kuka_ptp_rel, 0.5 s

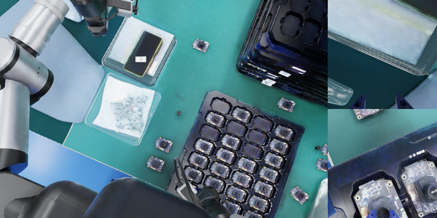R joints -24 -71 79 -146 -10 52 -62, 134 -111 44, 20 46 -86, 91 -40 0, 14. L joints -69 48 -42 -41 71 85 152, 500 340 123, 4 -9 -99, -91 -40 0, 30. Camera 177 -6 1002, 17 7 -98, 40 -92 0

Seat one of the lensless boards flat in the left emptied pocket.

R: PTP_REL {A1 0.46, A2 1.04, A3 0.28, A4 2.48, A5 0.58, A6 -1.45, A7 -0.34}
R: GRIP(0.0)
L: GRIP(30.5)
